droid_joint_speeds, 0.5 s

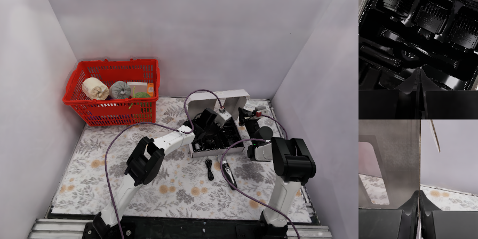R joints -2 119 49 86 -17 4, 527 -274 172, 93 25 27, 26 -97 1, 2. L joints -45 139 115 -16 9 7, 439 -151 72, 45 -64 -62, -82 -57 0, 0. Camera -86 41 858, 62 -1 -79, 2 -100 2

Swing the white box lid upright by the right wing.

[0.00, 0.01, 0.00, 0.02, 0.01, 0.01, 0.65, 0.00, -0.01, -0.01, 0.00, 0.00, 0.00, 1.00]
